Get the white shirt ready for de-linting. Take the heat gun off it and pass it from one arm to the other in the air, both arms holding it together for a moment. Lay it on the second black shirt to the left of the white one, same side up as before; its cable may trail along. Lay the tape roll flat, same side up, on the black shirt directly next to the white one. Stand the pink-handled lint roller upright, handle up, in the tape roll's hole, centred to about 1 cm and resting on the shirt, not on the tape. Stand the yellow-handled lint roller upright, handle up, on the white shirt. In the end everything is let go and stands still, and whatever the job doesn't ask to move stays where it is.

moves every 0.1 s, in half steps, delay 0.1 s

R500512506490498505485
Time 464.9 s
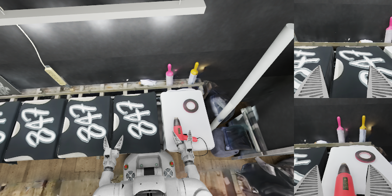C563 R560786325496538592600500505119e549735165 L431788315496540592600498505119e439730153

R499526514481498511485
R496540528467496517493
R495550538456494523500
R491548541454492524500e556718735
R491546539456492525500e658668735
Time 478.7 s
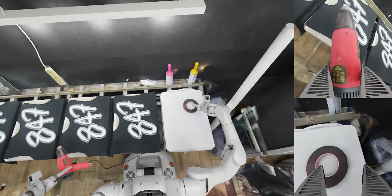C563 R610812389505588546600498492099e614738274 L354781253523583551574451547080e396680168

R500490506 L381426462514474501490
R496492504 L390420465516476501490
R496496502 L412428475516478499490
L426438478512482501490
L445456486508488501490
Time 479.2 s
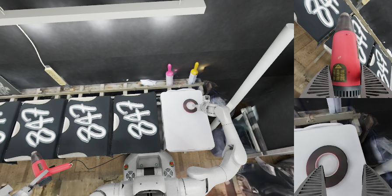C563 R610812389505588547600499492099e615737273 L331765247513575565563444553080e394672174

L459466489506490500490
L476484494504494500490
L488492499
L494498502
L494498500
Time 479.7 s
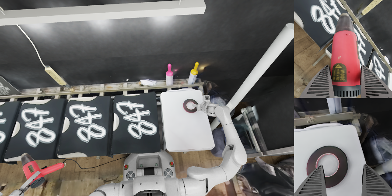C563 R609811389505588547600499492099e615737274 L323758244509572569559441555080e392671176

L494498500
L494498500
L496498500
hold
hold
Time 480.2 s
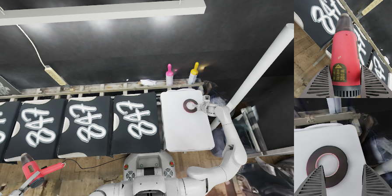C563 R609811389505588547600499492099e615737274 L323758244508572569559441555080e392671177

R500500500500500500467 L498504520500498498490
R500500500500500500467 L501510538502498496490
R500500500500500500484 L506518575507494491490
L508524597509492487490
L515534618511492483490e465532533
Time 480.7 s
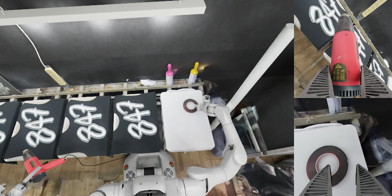C563 R610811389505588547600499492065e615737274 L322760254508570571556438555080e389674179

L518544626512492481490e460528547
L521564616507494483490
L529576609508498481490
L538584599510500481490
L541588592509502483490e465548563
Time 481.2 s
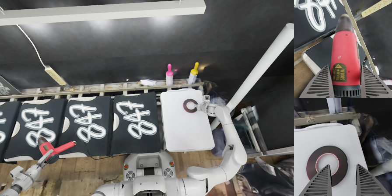C563 R609811389505588547600499492066e615737274 L328777281515563576541426553080e380685189

L542586582509502485490e468546570
L542580578509504485490
R501512510 L537574569507504485490
R502524520 L531564569509502487490
R502536530 L523556560509502493490e491556563
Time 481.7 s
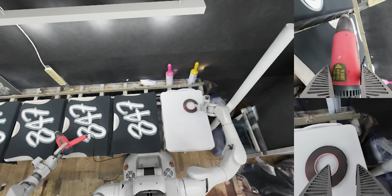C563 R610813390505588546600498492066e614737274 L338800296525557579530418549080e373698206

R499540532 L516552547506502494490
R496540526 L507536541506502496490
R495536518 L501528536506502498490
R497530508 L500516530506500500490e501538510
R500524502 L498506528506500500490e501530490
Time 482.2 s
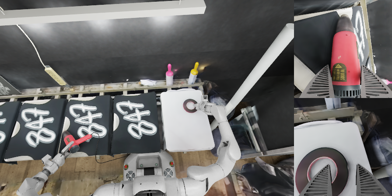C563 R610822395505588547600499492066e610741278 L341816301528555579527417548080e372709220

R500514500 L503500518506498496490
R500510498 L503494512
R500508498 L504496504
R500506498 L504500500
R500504498 L506502498
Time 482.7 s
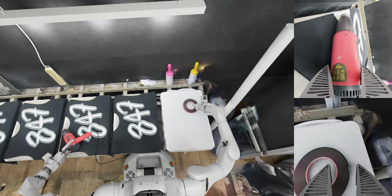C563 R610824396505588547600499492066e609742279 L340816304527553580527416546079e372713219

R500504498 L506500500
R500504498 L504500500
L504500500
hold
hold
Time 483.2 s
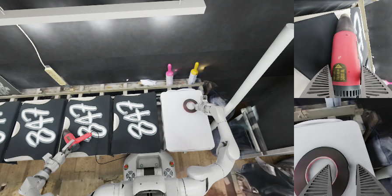C563 R610825396505588547600499492066e609742279 L341816304528553580527416546079e372713219

hold
hold
R500500500500500500460 L500500500500500500514
R500500500500500500460 L500500500500500500507
R500500500500500500460 L500500500500500500506
R502500500500500500468
